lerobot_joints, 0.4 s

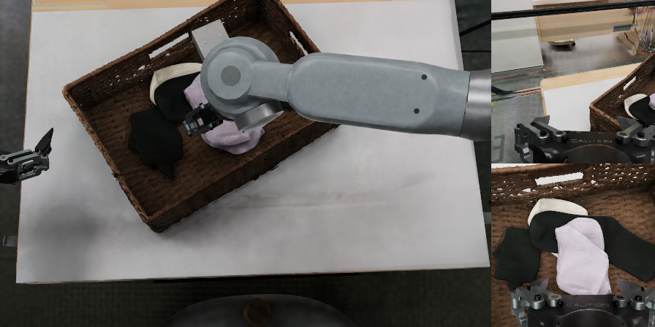R joints 15 70 -68 93 141 -32 66, 453 35 81, 17 7 -98, 37 -93 0, 101. L joints 102 -39 -55 -125 -51 32 1, 423 336 189, 79 -19 -59, -26 -96 -3, 101. Camera 133 18 1019, 25 -1 -97, -4 -100 0
{"right_j1.pos": 14.8, "right_j2.pos": 69.7, "right_j3.pos": -67.6, "right_j4.pos": 92.5, "right_j5.pos": 140.8, "right_j6.pos": -32.4, "right_j7.pos": 66.1, "right_grip.pos": 100, "left_j1.pos": 101.9, "left_j2.pos": -39.1, "left_j3.pos": -54.9, "left_j4.pos": -125.4, "left_j5.pos": -50.7, "left_j6.pos": 32.1, "left_j7.pos": 0.9, "left_grip.pos": 100}

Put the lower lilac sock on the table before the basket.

{"right_j1.pos": 14.0, "right_j2.pos": 72.5, "right_j3.pos": -73.0, "right_j4.pos": 86.6, "right_j5.pos": 136.9, "right_j6.pos": -31.0, "right_j7.pos": 59.0, "right_grip.pos": 100, "left_j1.pos": 101.9, "left_j2.pos": -39.1, "left_j3.pos": -54.9, "left_j4.pos": -125.4, "left_j5.pos": -50.7, "left_j6.pos": 32.1, "left_j7.pos": 0.9, "left_grip.pos": 100}
